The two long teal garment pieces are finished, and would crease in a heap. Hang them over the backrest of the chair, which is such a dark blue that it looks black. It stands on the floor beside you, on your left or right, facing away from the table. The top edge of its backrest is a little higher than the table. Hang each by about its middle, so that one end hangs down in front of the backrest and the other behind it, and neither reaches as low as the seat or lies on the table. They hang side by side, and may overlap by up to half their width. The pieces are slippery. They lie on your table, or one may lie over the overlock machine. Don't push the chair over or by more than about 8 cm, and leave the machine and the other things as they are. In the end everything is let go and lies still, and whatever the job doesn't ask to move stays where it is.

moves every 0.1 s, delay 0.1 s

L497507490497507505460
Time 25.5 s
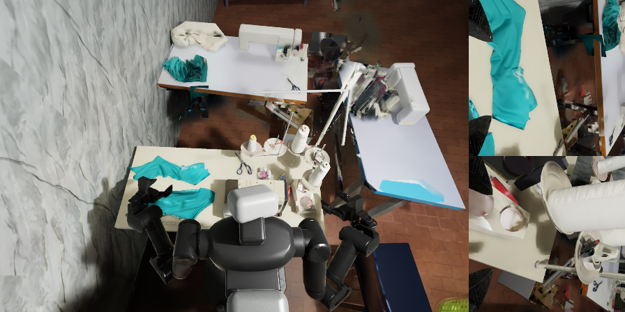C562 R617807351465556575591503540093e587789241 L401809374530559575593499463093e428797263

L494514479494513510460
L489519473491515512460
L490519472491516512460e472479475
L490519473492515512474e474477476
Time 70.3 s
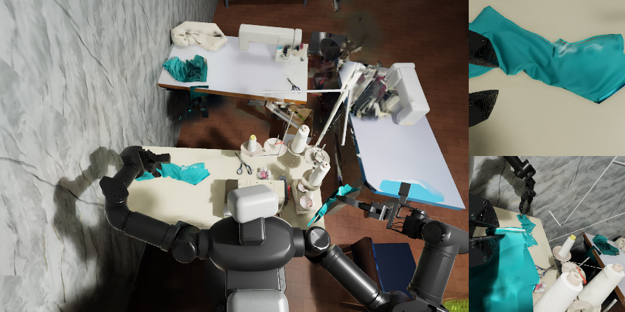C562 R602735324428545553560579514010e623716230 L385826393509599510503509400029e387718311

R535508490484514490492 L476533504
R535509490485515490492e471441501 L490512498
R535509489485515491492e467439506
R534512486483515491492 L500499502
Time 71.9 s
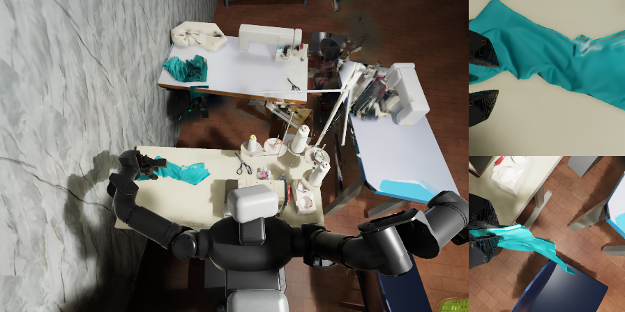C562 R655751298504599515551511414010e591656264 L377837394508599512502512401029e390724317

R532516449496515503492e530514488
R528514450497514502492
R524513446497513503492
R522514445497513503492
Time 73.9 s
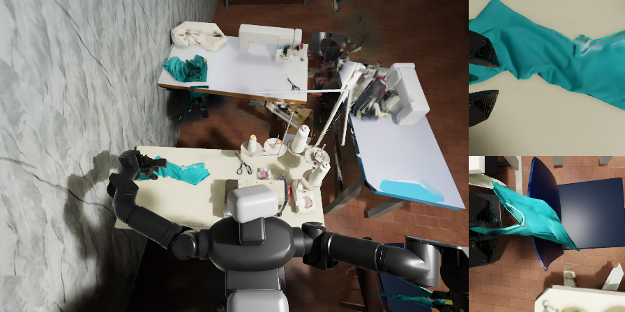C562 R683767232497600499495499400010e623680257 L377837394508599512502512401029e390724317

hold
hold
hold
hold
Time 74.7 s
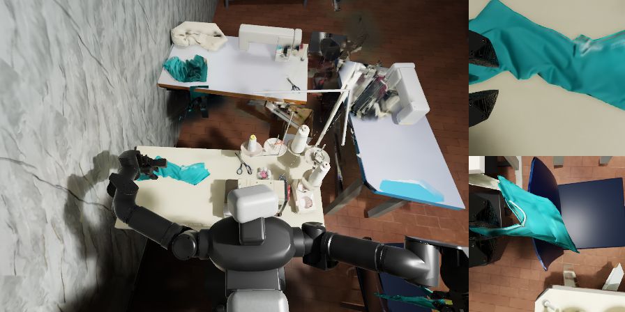C562 R683767232497600499495499400010e623680257 L377837394508599512502512401029e390724317

hold
hold
hold
hold
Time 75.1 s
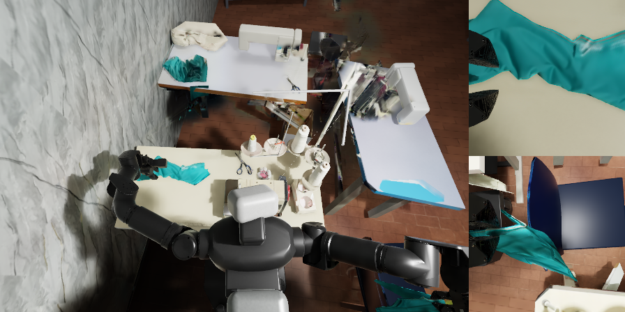C562 R683767232497600499495499400010e623680257 L377837394508599512502512401029e390724317

hold
hold
hold
hold
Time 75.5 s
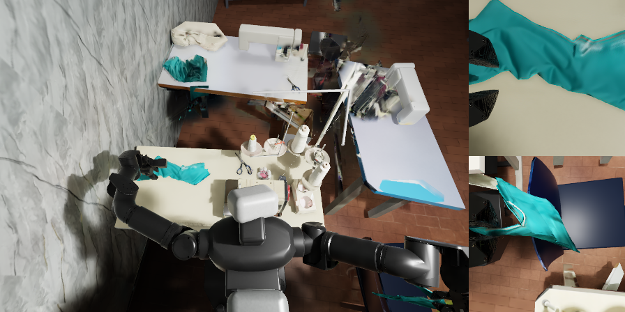C562 R683767232497600499495499400010e623680257 L377837394508599512502512401029e390724317

hold
hold
hold
hold
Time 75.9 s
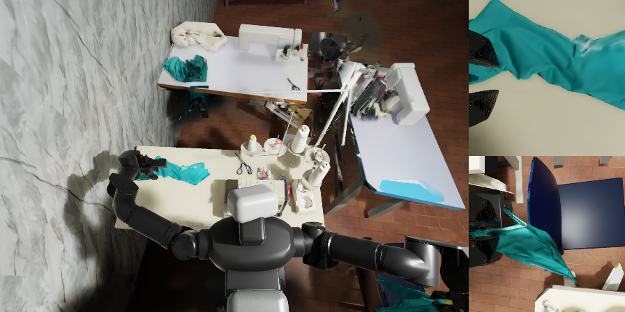C562 R683767232497600499495499400010e623680257 L377837394508599512502512401029e390724317

hold
hold
hold
hold
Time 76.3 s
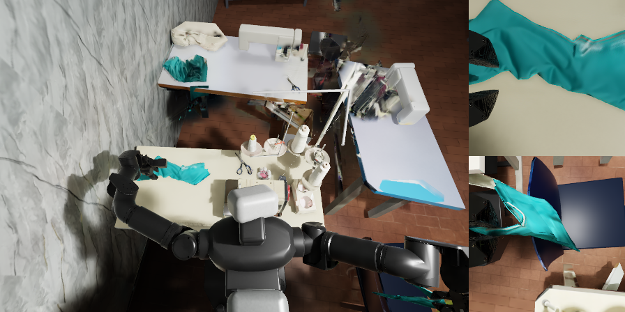C562 R683767232497600499495499400010e624680257 L377837394508599512502512401029e390724317

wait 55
R500503504503508500492
R499506508507515499492
R499506506508518499492
R498505504508518499492e508505510
R499506503507518500492e509505515
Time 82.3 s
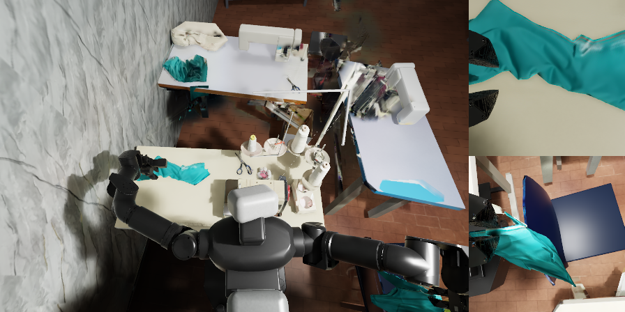C562 R683769238499599512475512404010e625682258 L377837394508599512502512401029e390724317

R496506501506518501492
R498505503507518500492
R497505504508518499492
R496507504508518500492e517517530
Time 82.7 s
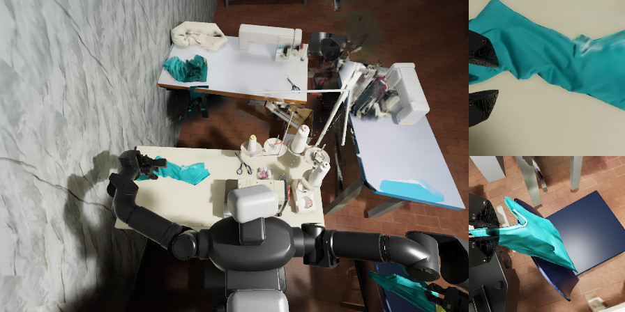C562 R683771242506597525452525416010e629685263 L377837394508599512502512401029e390724317

R495507502507518501492
R495506495501511502492
R497502494498503501492
hold
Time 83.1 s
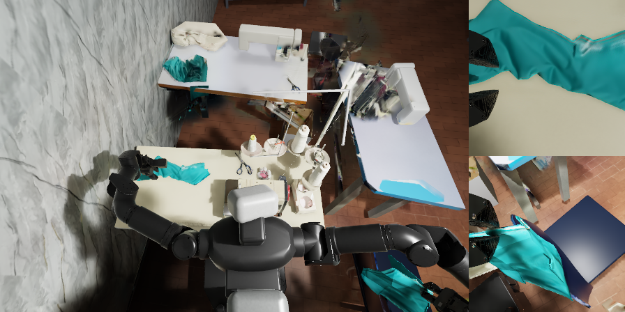C562 R682774243511594532437531429010e634691270 L377837394508599512502512401029e390724317

hold
hold
hold
hold
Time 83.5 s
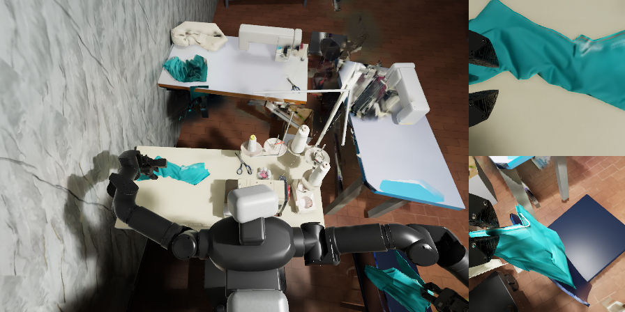C562 R682774243511594531437531429010e634691271 L377837394508599512502512401029e390724317

hold
hold
hold
hold
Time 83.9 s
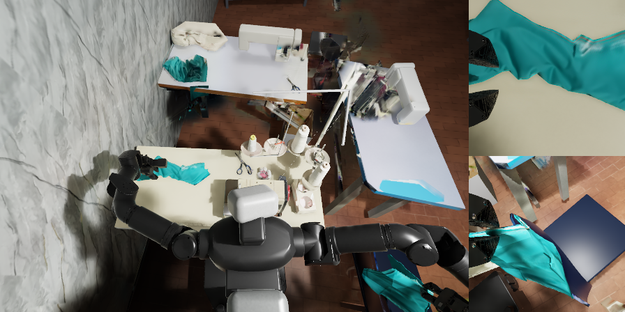C562 R682774243511594531437531429010e634691271 L377837394508599512502512401029e390724317

hold
hold
hold
hold
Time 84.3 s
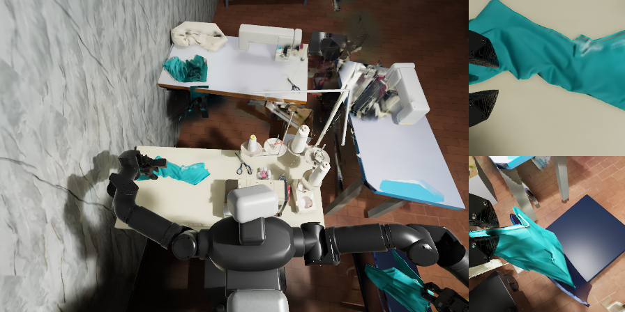C562 R682774243511594531437531429010e634691271 L377837394508599512502512401029e390724317

hold
hold
hold
hold
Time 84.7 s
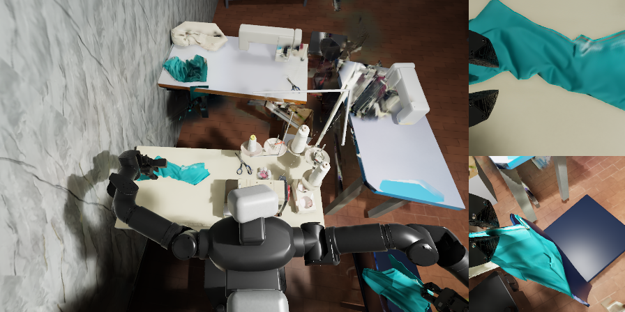C562 R682774243511594531437531429010e634691271 L377837394508599512502512401029e390724317

hold
hold
hold
hold
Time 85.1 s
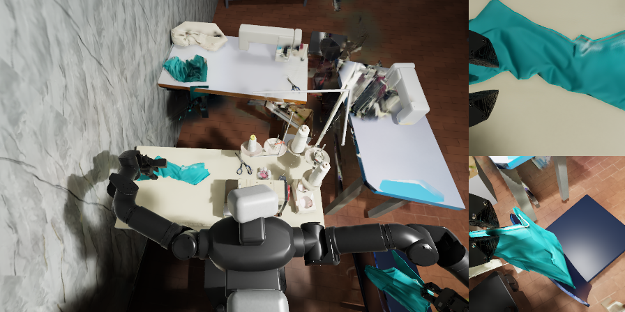C562 R682774243511594531437531429010e634691271 L377837394508599512502512401029e390724317

hold
hold
hold
hold
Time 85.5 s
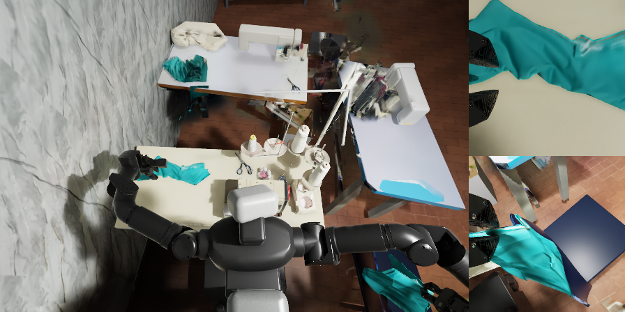C562 R682774243511594531437531429010e634691271 L377837394508599512502512401029e390724317

hold
hold
hold
hold
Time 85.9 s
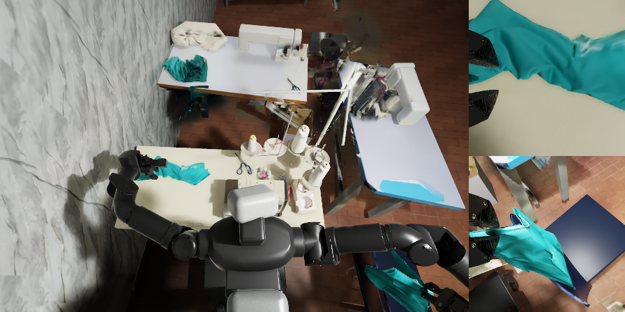C562 R682774243511594531437531429010e634691271 L377837394508599512502512401029e390724317

hold
hold
hold
hold
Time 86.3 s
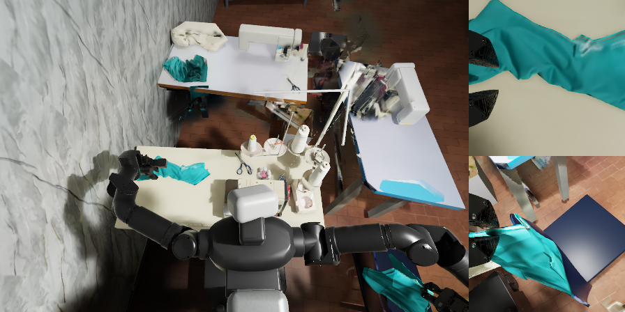C562 R682774243511594531437531429010e634691271 L377837394508599512502512401029e390724317

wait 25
R493513499506497495492
R486527498513494490492
R478534503517494490492
R479535504518494489492
R480535502515494491492
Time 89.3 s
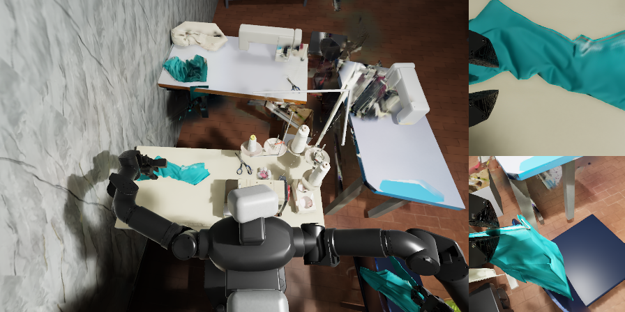C562 R678784242521586547450551430010e630686263 L377837394508599512502512401029e390724317

R481536501511494493492
R485536501505494496492
R486537500501495498492e496510476
R488538501499494499492e496510477
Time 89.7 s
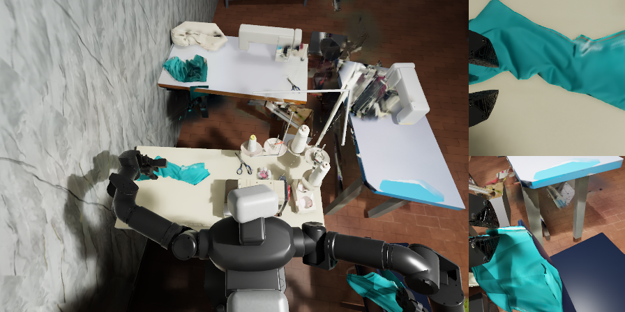C562 R672798242523578558463562431010e629690253 L377837394508599512502512401029e390724317

R490536504499494498492
R493535507496495496492
R493533509494496495492
R495530513493497494492e491495488
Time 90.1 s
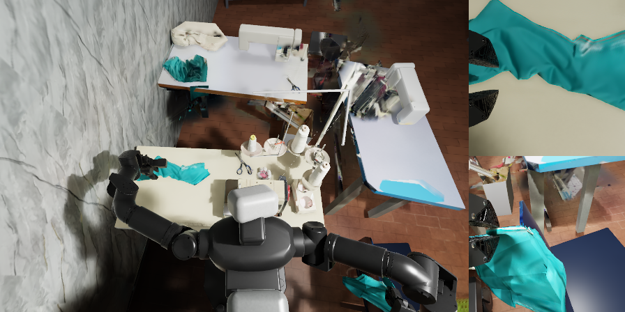C562 R669813243523580555472560425010e628693247 L377837394508599512502512401029e390724317

R496529515492497493492e488495484
R498526519494497492492
R496527519494497493492
R495527515491498493492e495504489
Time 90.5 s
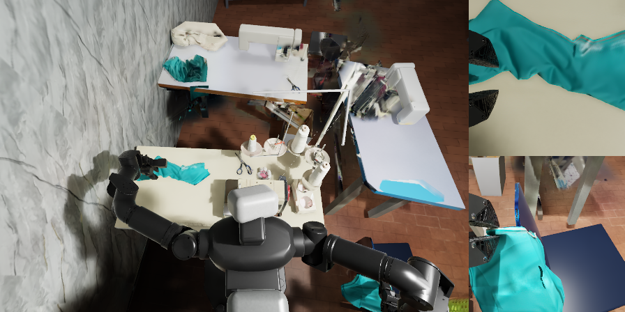C562 R669825247530584546482552417010e625692244 L377837394508599512502512401029e390724317

R494526513489499492492e494505486
R496523514488501491492
R493524513487501491492
R493515511493500496492
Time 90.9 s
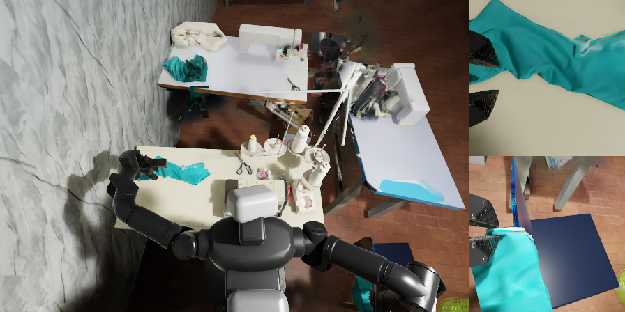C562 R669835250542586529488536408010e625694241 L377837394508599512502512401029e390724317

R492507507e499504495
Re496500493
hold
hold
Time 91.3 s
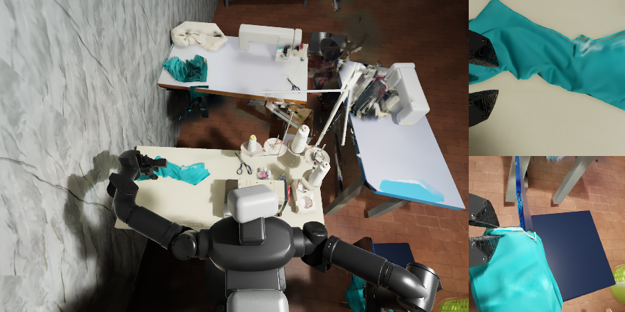C562 R667838252543587526489533406010e626696240 L377837394508599512502512401029e390724317

hold
hold
hold
hold
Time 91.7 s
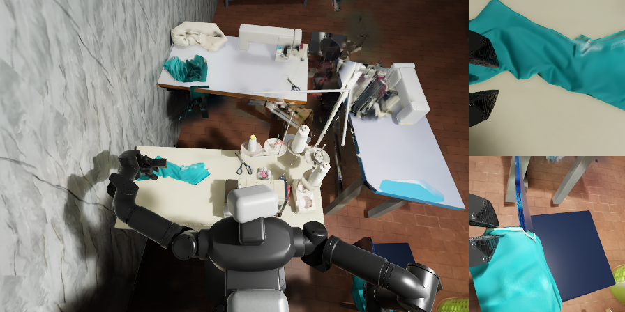C562 R667838252543587526489534406010e626697240 L377837394508599512502512401029e390724317

hold
hold
hold
hold
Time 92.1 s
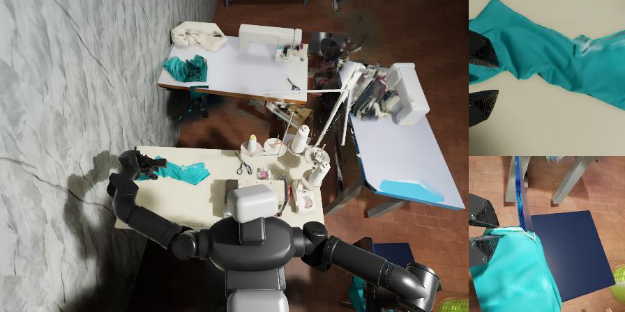C562 R667838252543587526489533406010e625697240 L377837394508599512502512401029e390724317

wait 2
R500499500500500500522
R500499500500500500522
R500500500500500500519
R500500500500500500508
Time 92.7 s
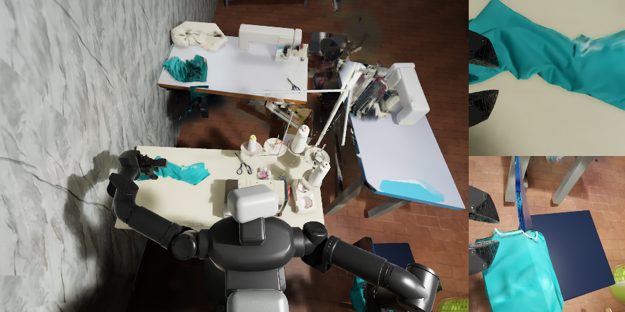C562 R667838252543587526489533406026e625696240 L377837394508599512502512401029e390724317

hold
hold
hold
hold
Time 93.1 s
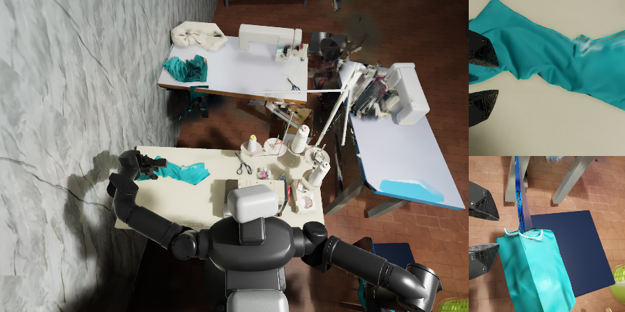C562 R667838252543587526489533406030e625696240 L377837394508599512502512401029e390724317

hold
hold
hold
hold
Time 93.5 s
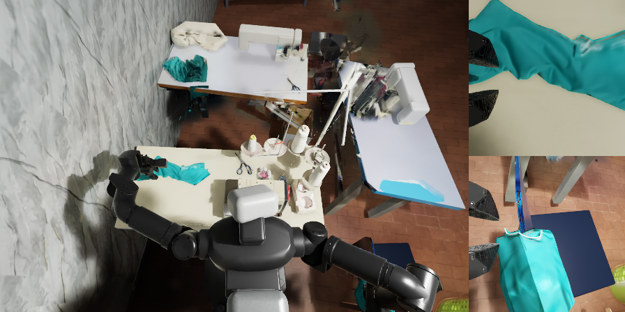C562 R667838252543587526489533406030e625696240 L377837394508599512502512401029e390725318

hold
L501509502
L502517504
L503522504500500499500
L502522504
L501521503
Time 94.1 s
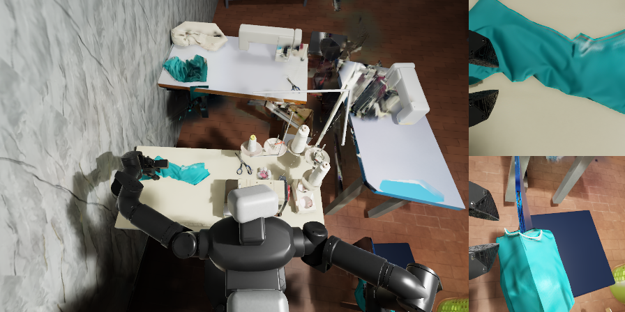C562 R667838252543587526489533406030e625696240 L378843396509599512502512401029e392728321

L502518503
L501514502
L500511501
L500510501
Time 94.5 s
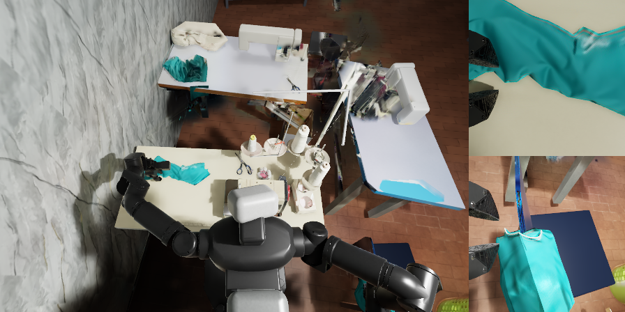C562 R667838252543587526489533406030e625696240 L379850397509599512502512401029e395733324

L501510502
L501507500500501500470
L501505497500501500470
L501505494499500500479
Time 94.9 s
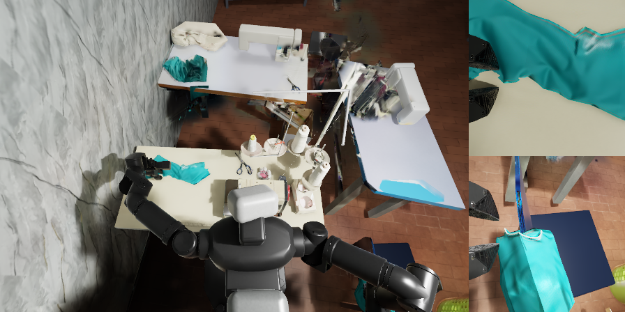C562 R667838252543587526489533406030e625696240 L379851399509599514502514401018e396736326

L501506494498500500486
L501505494498500500486
L500505494498500500486
L500505494
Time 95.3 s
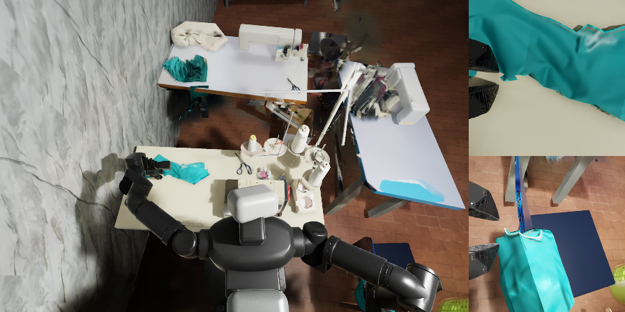C562 R667838252543587526489533406030e625696240 L379851399509599514502514401015e396736326

L500505494
L501505494
L501505494
L500505494
L500505494
L500505494
L501505494
L501505494
L500505494
L500505494
L501505494
L500505494
L500505494
R493474503 L503488492498499500490
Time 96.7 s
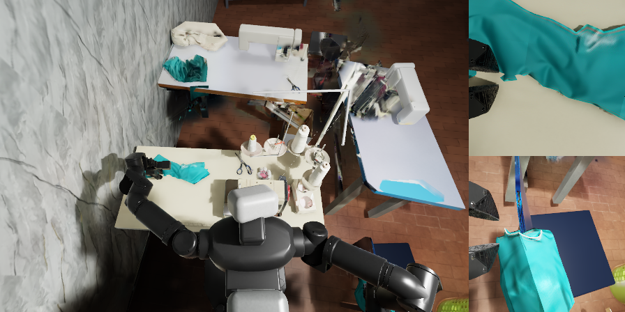C562 R667838252543587526489533406030e624695241 L379851399509599514502514401015e396735325

R486448506 L505470490497498499490
R486440519500493500500 L507457494498497498490
R488444532501486501500e463451514 L507454498499497498490
R491450542502483501500e466460515 L509455497499497498490
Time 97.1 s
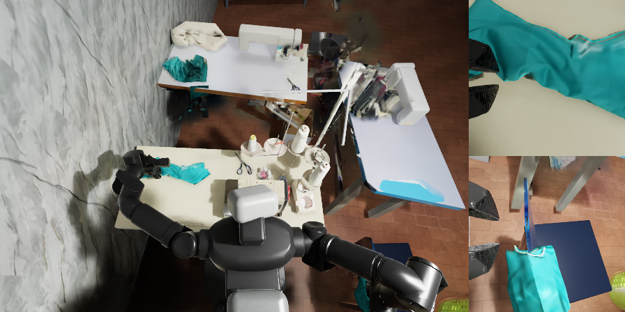C562 R661819258540587530495534406030e615679244 L381840396509599509505509401015e392727320

R495452545502482501500 L508456496499497498490
R492454549502480502500 L511456495499497498490
R494453547502480501500 L513457495499497498490
R489454546502480501500 L519456494499498497490
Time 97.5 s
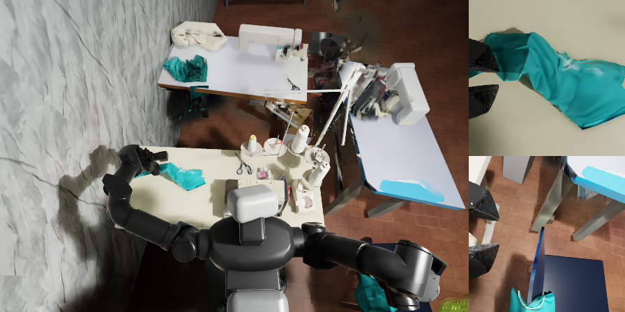C562 R657800277527587542518538409030e603665253 L384822393511599507510505401015e387718312

R486454545502480501500 L522455492499498497490e491493476
R479457541503480502500e472486509 L529452490498498496490e491496476
R476460538504479501500e474490501 L535450490498498495490
R477467532508480502500 L539450489499499495490
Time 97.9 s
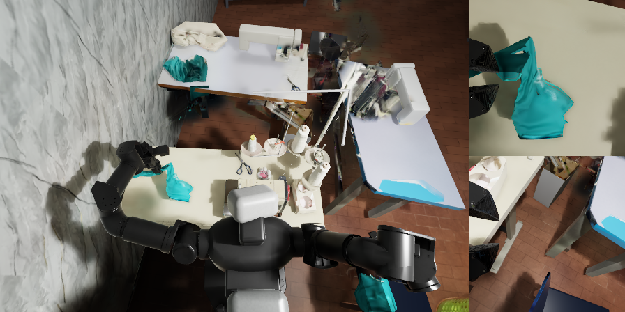C562 R649783295510585551542543420030e594658259 L393804388515599502515500401015e384715304

R479474525510481503500 L540452487499500495490
R478477520511482504500 L541454486498500495490
R475477520511481504500 L541454486498499496490
R473478519511481504500 L540454486498499496490
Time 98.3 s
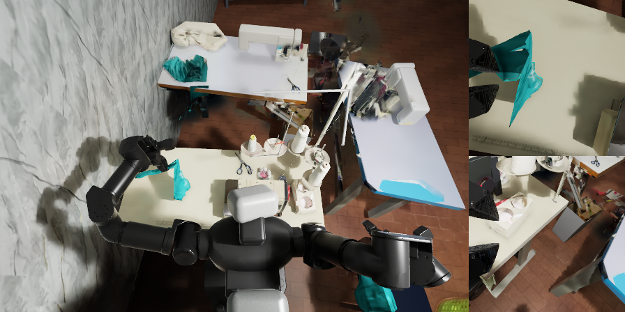C562 R639772305489577563559556442030e590658256 L409786381522598498517494402015e383711298

R471478519511481504500 L540454486498500496490
R468479518511481505500 L540455485498499496490
R467480517511481505500 L541455484498499497490
R466480516511481504500 L541457482497500497490
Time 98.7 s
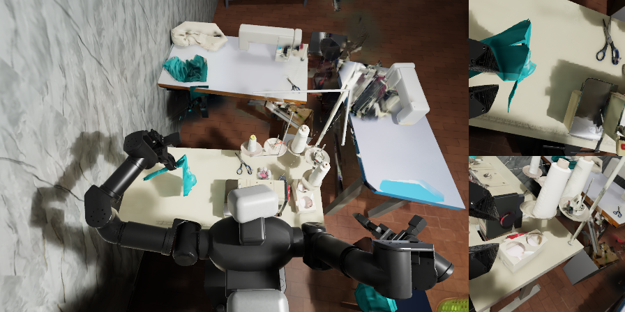C562 R626763313466565568567567470030e591660251 L425768374528596494519488403015e385705298

R464481516511481504500e506511481 L541459481497500496490
R462482515511481505500e510514480 L539464481499498499490
R462482515512481506500 L536468482500498502490
R462484514512481505500 L536471482500498503490
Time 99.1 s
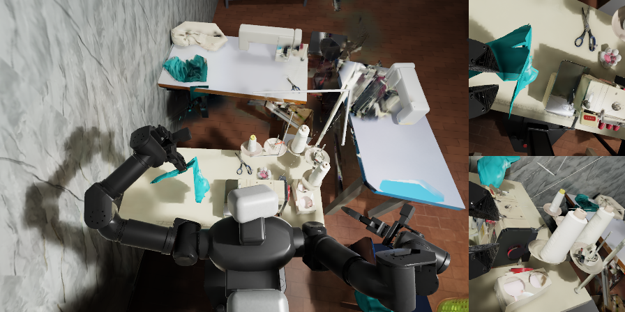C562 R611755319444552564567574499030e594664245 L441753365532594490521483404015e389696299

R462485513511481505500 L536473482500497503490
R459485513512481506500 L536475480500498503490
R456486513513482507500e522521488 L537477479501498503490
R451487513514484508500e524526485 L537478478501497503490
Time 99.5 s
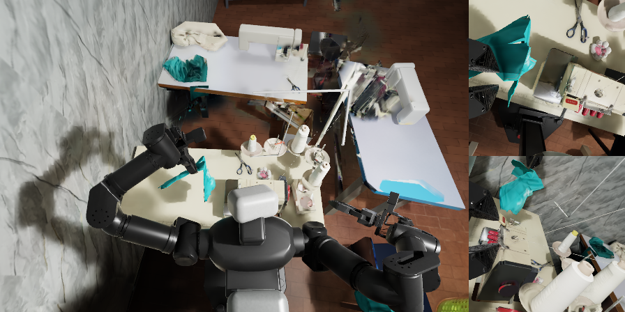C562 R595749325424537554558576529030e601670243 L456743356529595491527482405015e396685300

R447486513516485508500 L537478478500497503490
R445488511516485509500 L537477480500497502490e532464494
R445491510515485510500 L537477480500497502490e537461487
R446493509515485510500 L519485491501497503490
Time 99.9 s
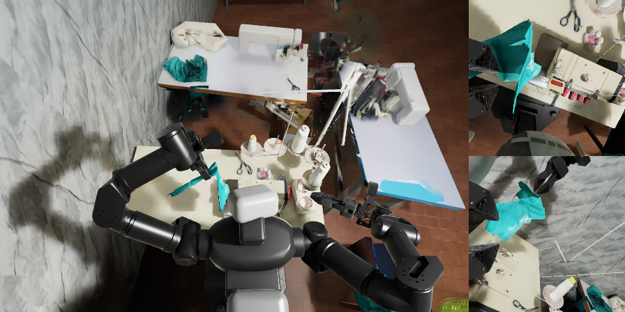C562 R574744331411517542540572557030e613680240 L472734346527596490531481407015e405674300

R447494507515485509500 L504495500
R448494505514484509500e544547526
R450494504514484510500e544552535 Le506491486
R447494504512489508500 Le508489482
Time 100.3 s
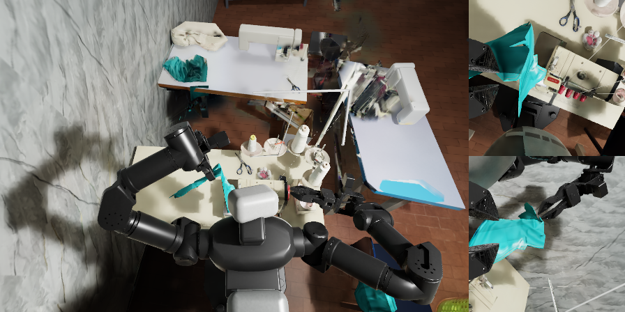C562 R553743334403499523517561577030e630696249 L475732345526596491533483407015e411668298

R442496503507493505500 L497500500
R437495498503496503500
R434495496502498501500
R433496493502497501500 Le507492485
